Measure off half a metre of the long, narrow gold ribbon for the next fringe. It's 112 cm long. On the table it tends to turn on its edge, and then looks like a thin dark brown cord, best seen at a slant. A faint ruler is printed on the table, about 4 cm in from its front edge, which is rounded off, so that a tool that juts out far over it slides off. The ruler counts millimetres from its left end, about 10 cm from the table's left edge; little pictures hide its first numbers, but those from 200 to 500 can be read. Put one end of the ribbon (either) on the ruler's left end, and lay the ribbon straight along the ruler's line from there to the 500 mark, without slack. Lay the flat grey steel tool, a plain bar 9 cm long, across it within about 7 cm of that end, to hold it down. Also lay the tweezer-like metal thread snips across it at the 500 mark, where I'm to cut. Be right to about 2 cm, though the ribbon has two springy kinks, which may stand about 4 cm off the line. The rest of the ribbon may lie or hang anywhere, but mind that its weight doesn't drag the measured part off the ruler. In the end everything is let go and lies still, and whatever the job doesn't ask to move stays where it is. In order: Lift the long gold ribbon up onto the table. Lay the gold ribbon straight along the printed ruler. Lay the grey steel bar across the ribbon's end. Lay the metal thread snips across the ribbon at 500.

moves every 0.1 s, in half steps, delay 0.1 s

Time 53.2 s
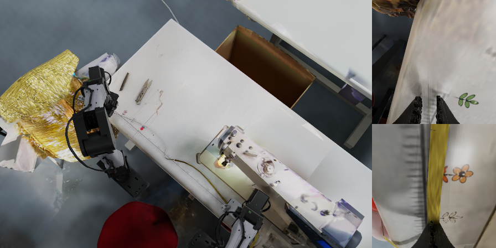C573 R558829259521598493565492575001 L425831368501600505541495591015

L502538496494500499500
L502536496493500498500
L503536498493500498500
L502534496493500498500
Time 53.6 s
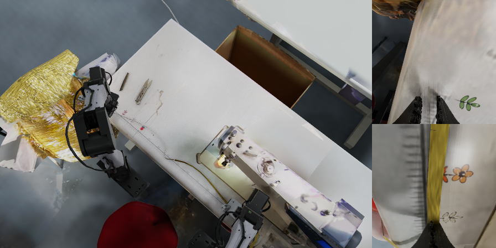C573 R558829259521598493565492575001 L425832368499600505542495591015

L502534496493500498500
L502534496493500498500
L502534496493500498500
L502534496493500498500
L502534496493500498500
L502534496493500498500
L502534496493500498500
L502534496493500498500
L502534496493500498500
L502534496493500498500
L502532496493500498500
L502528496493500498500
L502530496493500498484
L502530496493500498484
L502530496493500498500
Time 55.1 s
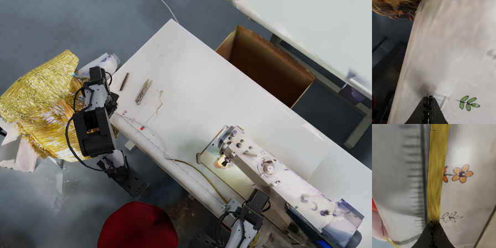C573 R558829259521598493565492575001 L425832368499600505542495591000

L502530496493500498500
L502530496493500498500
L502530496493500498500
L502530496493500498500
L502530496493500498500
L502530496493500498500
L502530496493500498500
L502530496493500498500
L502530496493500498500
L502530496493500498500
L502530496493500498500
L502530496493500498500
L502530496493500498500
L502530496493498498500
L502530496493500498500
L502530496493500498500
R505484496 L503512498493500498500
R509468493 L503496498493500498500
R516466488502500493499 L507492499492510496500
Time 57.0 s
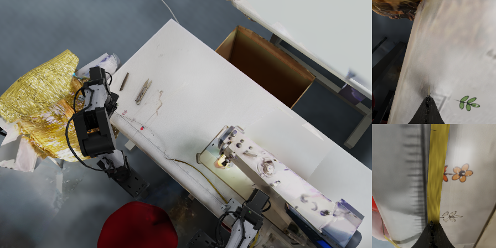C573 R559827259521598493566491575001 L425832368499600505542496591000

R521474481506500488499 L511486504492518496500
R520486474506498485499 L513484507490530497500
R522494470506498485499 L516484510490538497500
R520502467505498483499 L519488508489544499500
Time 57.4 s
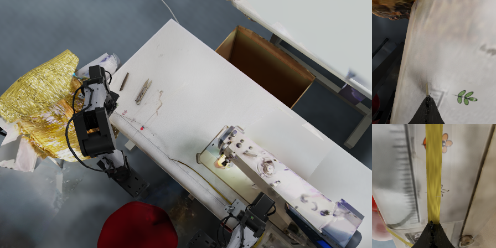C573 R562822257527596498566483573001 L425830369500600505550496587000

R522504470505498483499 L525492506488548497500
R519506482504496486499 L521494504489536499500
R515506493503496490499 L514496502490524497500
R511508501502496493499 L510498500492514499500
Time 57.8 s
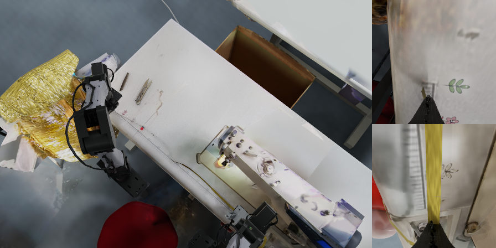C573 R563822253531595499565480573001 L427829369501600502564498577000

R510516503502498493499 L508506501492508499500
R510522503502500493499 L508512504493506498500
R508528501502500493499 L508518504494506499500
R510528503503500495499 L508520504494506499500
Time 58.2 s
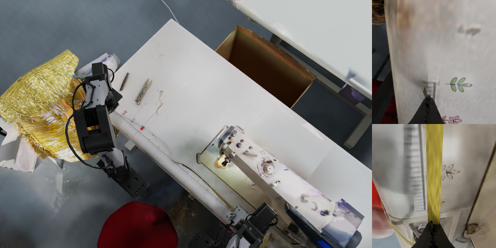C573 R563824252532595499564480574001 L427830369501600501565499576000

R508522504503500495499 L508520507
R509522505503500495499 L508524504
R509524505503500495499 L508528501
R508524504503500495499 L510526500
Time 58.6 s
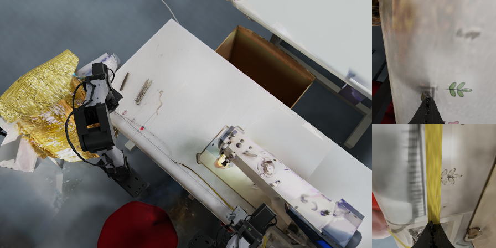C573 R564826253532595499564478574001 L427832369501600501566498575000

R508520504503500495499 L509522498
R508514504503500495499 L508516501
R508510504503500495499 L508514501
R507510502 L508514501
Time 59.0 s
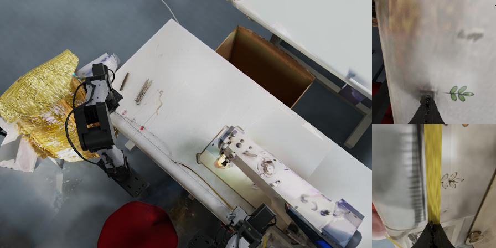C573 R564827253533594500564478574001 L427832369502600501566499575000

R507510502 L508514501
R506510501 L507512499
R504504502 L506512498
R504500502 L506512498
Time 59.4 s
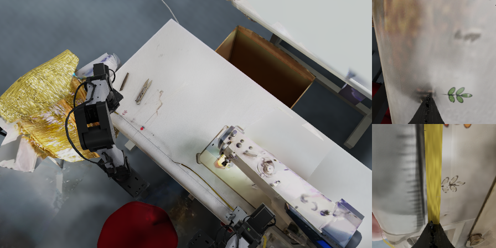C573 R564828253534594501564477574001 L427833370501600501566499575000

L506512498
L505512496
L506512498
L506510498
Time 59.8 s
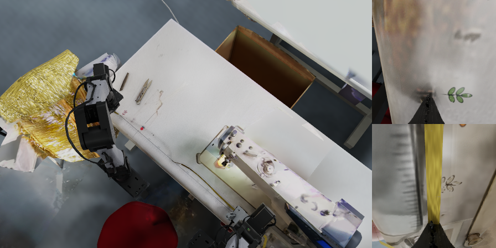C573 R565828253535594501563476573001 L427833370501600501566499575000

L506510498
L506512498
L506512498
L505512496
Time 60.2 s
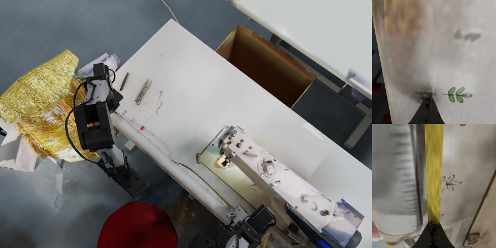C573 R565828253535594501563476573001 L427833370501600501566499575000

L505512496
L506510498
L506510498
L506512498
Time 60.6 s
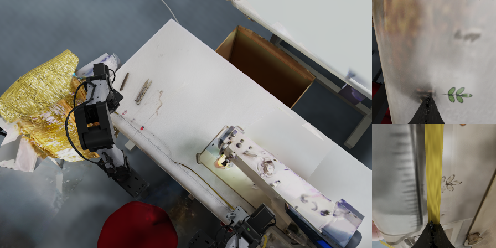C573 R565828253535594501563476573001 L427833370501600501566499575000

L505512496
L505512496
L506510498
L506512498
L506512498
L506498495496502498514
L506484495496500498508
L510476484498498501521
L514470473500494503514
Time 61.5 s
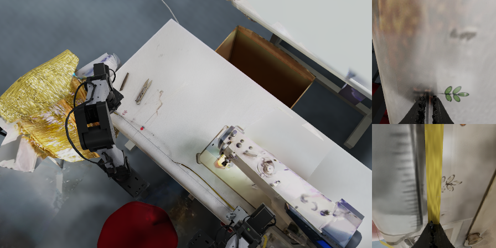C573 R565828253535594501563476573001 L428832370502600501567498574019

L513470477500494503509
L508476478500492503500
L501486482497492502500
L501490482496494501500
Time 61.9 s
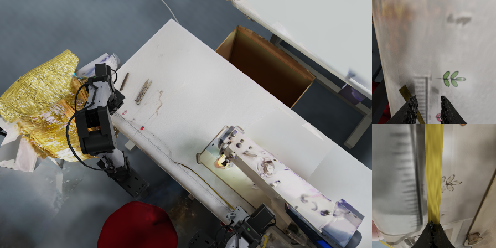C573 R565828253535594501563476573001 L429830369502600502567497575023

L500488484496494501500
L500488484497494502500
L500490487497494502500
L499492493
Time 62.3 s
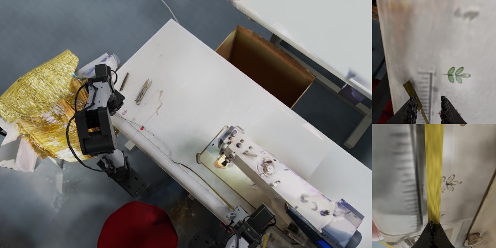C573 R565828253535594501563476573001 L429829367502600502565497576023

L498498494
hold
hold
hold
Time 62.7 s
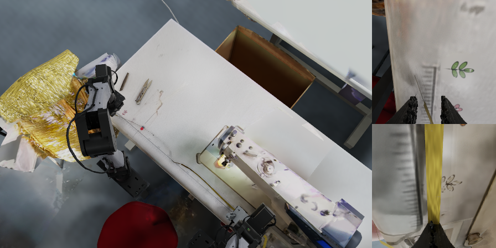C573 R565828253535594501563476573001 L430829366502600500564499577023

hold
hold
hold
hold
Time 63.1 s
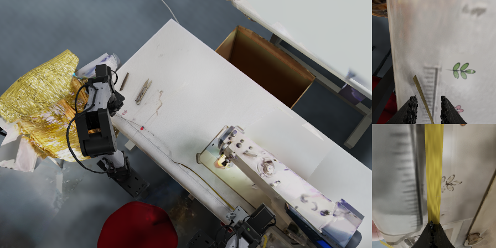C573 R565828253535594501563476573001 L429829366501600500564499577023

hold
hold
hold
hold
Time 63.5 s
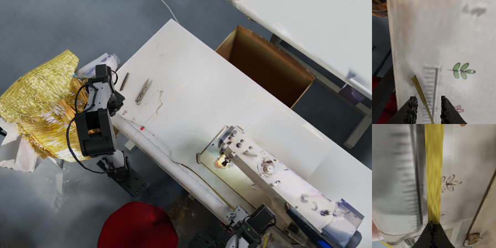C573 R565828253535594501563476573001 L429829366501600500564499577023

hold
hold
hold
hold
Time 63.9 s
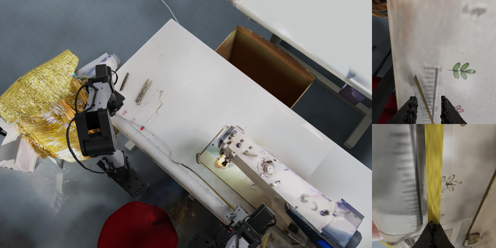C573 R565828253535594501563476573001 L429829366501600500564499577023

hold
L498506494
L496510488
L495512484503502500500
L495514491
L494514502507502502500
L493512508507502502500
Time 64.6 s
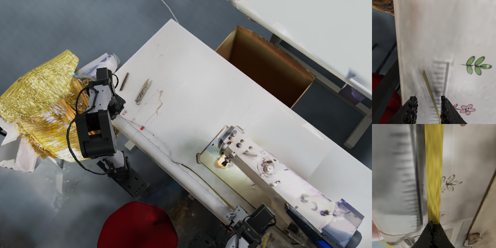C573 R565828253535594501563476573001 L430831363501600499564500577023

L493516508
L492518506
L494518505
L494514505
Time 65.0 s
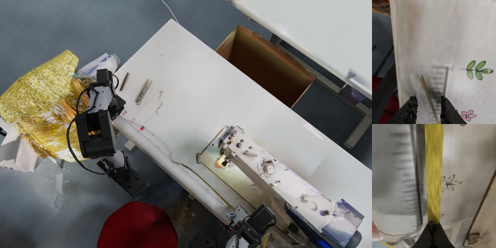C573 R565828253535594501563476573001 L430832364501600501564499577023

L494512505
L492510503
L492510503
L494510505501500502476
L494510505501502502476
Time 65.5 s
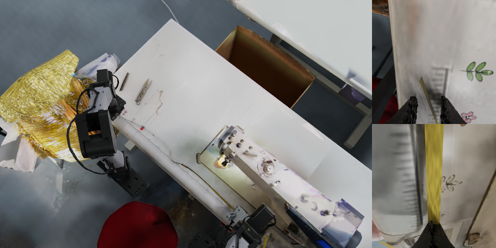C573 R565828253535594501563476573001 L430833364501600502564498577007

L496510501500502500493
L496510498
L498510497
L498510494
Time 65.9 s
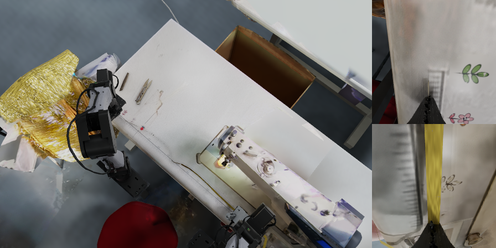C573 R565828253535594501563476573001 L429833365500600502565498576001

L498510494
L499510496
L498510497
L498510497
L498510497
L499510496
L498510494
L498510494
L498510497
L498510497
L498510497
L498510494
L499510496
R500486500 L499490498
R500472500 L500470503
R499470498 L499466508
R500468500 L498462517
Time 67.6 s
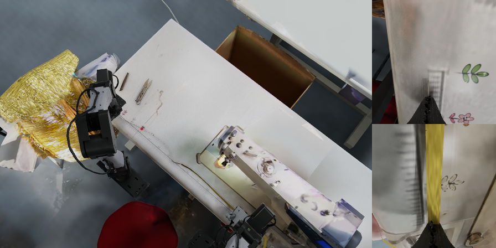C573 R564827253534594500564477574001 L429832364500600502566499575001

R499476498 L497462522500502500499
R499480496 L499468521
R500480497 L499474518496504498499
R500480497 L501476517496506498499
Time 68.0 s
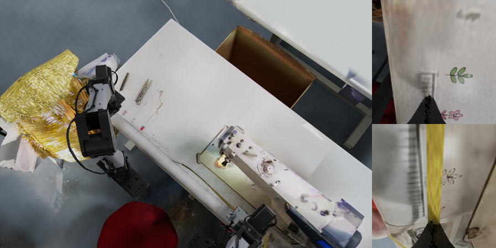C573 R564825252533594500564478574001 L429830368500600503566498575001

R503480500 L501476514
R503482500 L502478509
R504492502 L502486506
R504500502 L502494503
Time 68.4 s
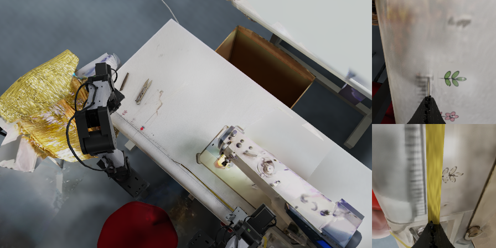C573 R564825252533594500564478574001 L428829369500600502568498574001

R504506502 L504498505
R504512502 L502502506
R503514500 L502502506
R503516500 L502504506
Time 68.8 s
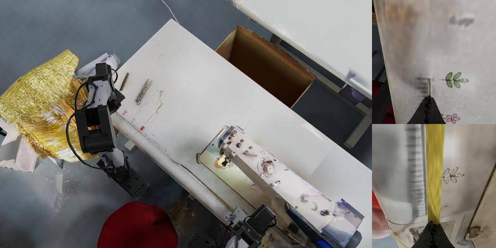C573 R563826252533594499564478574001 L428830369500600501568499574001

R505518503 L502508503
R505516503 L504508502
R505510503 L504504502
R507506505 L502500503
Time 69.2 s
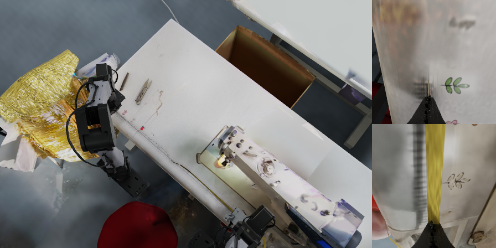C573 R563827252533594500564477574001 L428832369500600501568499574001

R505504503 L502496503
R505504503 L503496500
R504504502 L503496500
R504504502 L503496500
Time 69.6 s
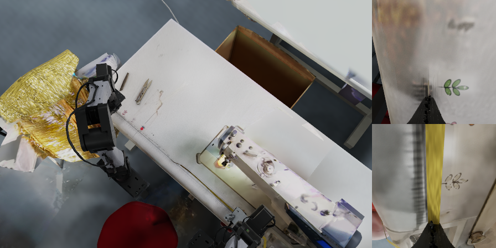C573 R564828252534594501563476574001 L428832369500600501568499574001

R503502500 L503496500
hold
hold
hold
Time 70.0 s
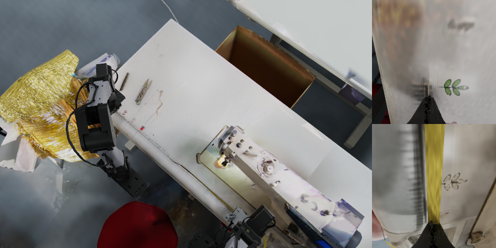C573 R564828252535594501564476573001 L428832369500600501568499574001

hold
hold
hold
hold
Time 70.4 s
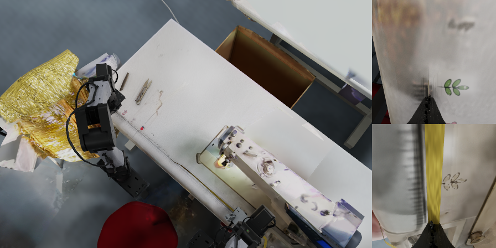C573 R564828252535594501564476573001 L428832369500600501568499574001

hold
L500498503
L501498504
L501498504
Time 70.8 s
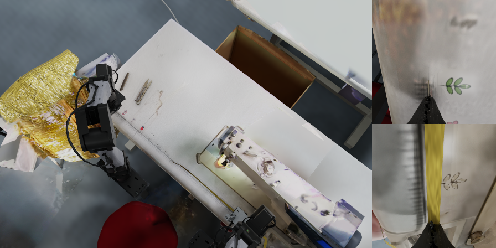C573 R564828252535594501563476574001 L428832369500600501568499574001

L501498504
L500498503
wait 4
R497500502 L503500500
R495502504 L505500496
R494502505 L506500495
R494500505 L505500493
R494500505 L505502493
R494500502 L505502493
R496500501 L505500493500498500514
L505502493500498500513
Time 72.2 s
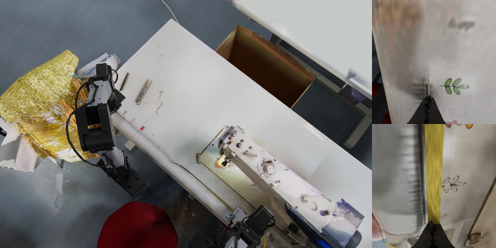C573 R564828253535594501563476574001 L428832369500600501568499574004

L505500493500498500509
L505500493
L505502493
L502502493
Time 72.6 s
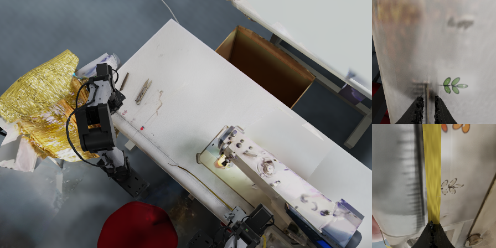C573 R563828253535594502564475573001 L429832369500600501567499574013

L502502493
hold
L500474500
L500448503
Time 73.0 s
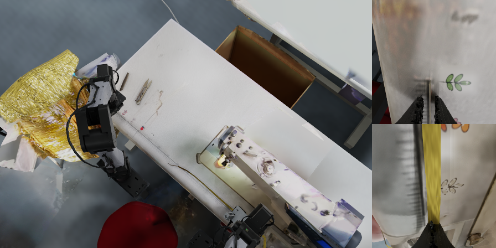C573 R564828253535594501564475573001 L429832368500600501567499574013

L501442517500514500500
L500442536502526499500
L502460544499540498505
L502478544496550498505
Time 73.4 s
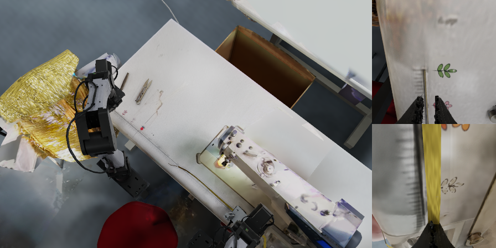C573 R564828253535594501564475573001 L429823372500600504572497570015

L505492545493556498505
L503500546490560497500
L506498549492562496500
L507498553493562498500
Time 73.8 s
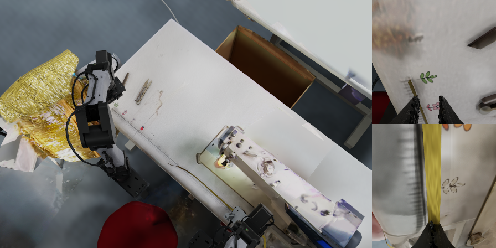C573 R563828253535594501564475573001 L429821380501600502588498547019

L508500552495562497505
L510504551495562497505
L511506550493562498500
L513510548493562498500
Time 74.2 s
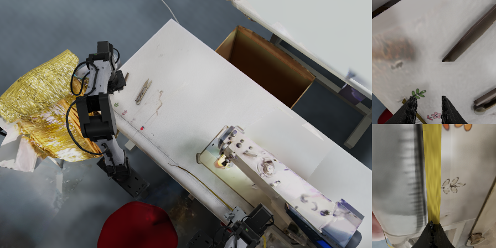C573 R563828253535594501564475573001 L430821388502600500598498522024

L516512549495562497500
L516514549496562498500
L516516546496560498500
L516516543496554498500
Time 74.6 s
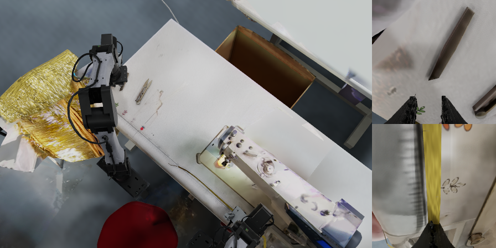C573 R563828253535594501564475573001 L432821395502600500600498495024

L513516536495546497500
L507514525496534498500
L506514521496528498506
L506514521494526499506
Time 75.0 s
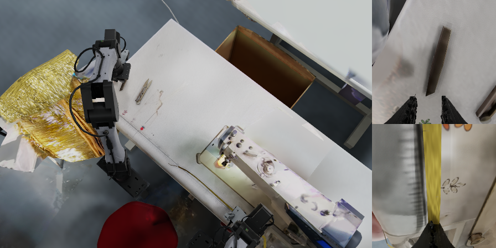C573 R563828253535594501564475573001 L433822398502600499598498482027

L508516527496528498500
L508518527496528498500
L509518524496528498500
L507516522496524498500
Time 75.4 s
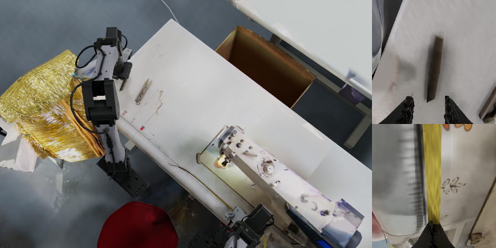C573 R563828253535594501564475573001 L434822400502600499596498472029

L505514516496518498500
L503514513494512499500
L502514509493510498500
L502514509494508499500
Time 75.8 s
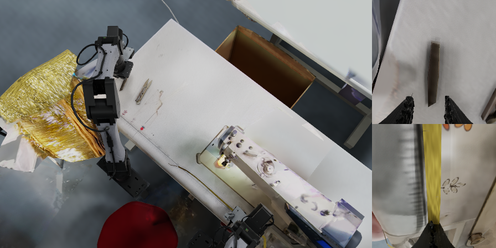C573 R563828253535594501564475573001 L434822402502600499595498468029

L502516509496508498500
L502516509496506498500
L501514507496506498500
L501506504
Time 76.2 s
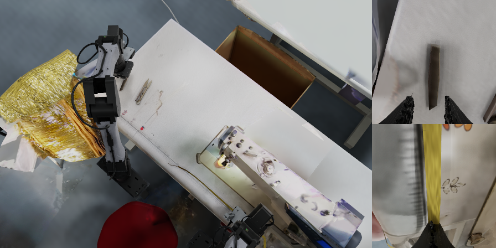C573 R563828253535594501564475573001 L434824403502600497594497465029

hold
hold
hold
hold
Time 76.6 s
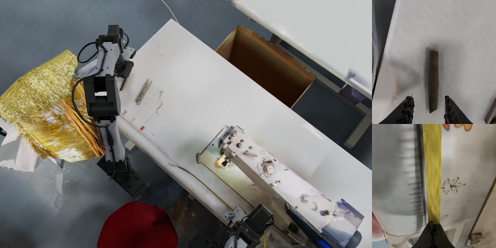C573 R563828253535594501564475573001 L434824403502600496593497464029

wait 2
L502520499
L503542495503498500500
L503550495
L503552495
L502540503
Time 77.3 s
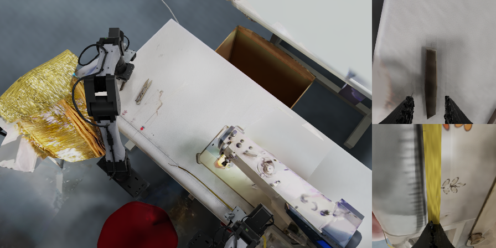C573 R563828253535594501564475573001 L434828401503600495593496464029

L502538506
L501534502
L503528500
L502522499500498500470
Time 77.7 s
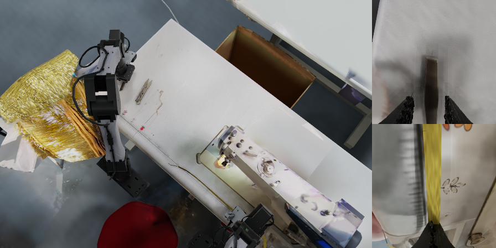C573 R563828253535594501564475573001 L434831402503600497593497464029

L503520498500498500470
L502520496500498500489
L502518496
L502516496
